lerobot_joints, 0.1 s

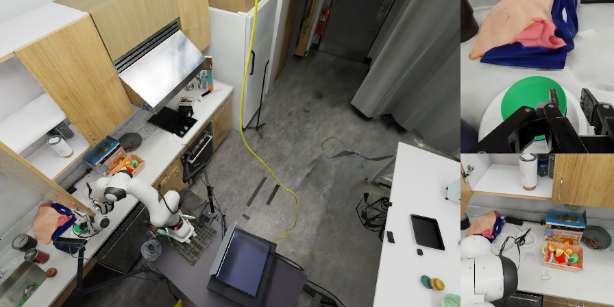R joints 13 40 24 -113 -148 146 -22, 579 415 116, 78 31 -55, 25 -95 -19, 30. Camera -697 215 1871, 35 -47 -81, -80 -60 0
{"j1.pos": 13.5, "j2.pos": 40.4, "j3.pos": 24.2, "j4.pos": -112.6, "j5.pos": -147.9, "j6.pos": 145.7, "j7.pos": -22.0, "grip.pos": 34}

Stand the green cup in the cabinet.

{"j1.pos": 13.8, "j2.pos": 44.2, "j3.pos": 23.6, "j4.pos": -108.2, "j5.pos": -148.2, "j6.pos": 147.5, "j7.pos": -24.2, "grip.pos": 34}
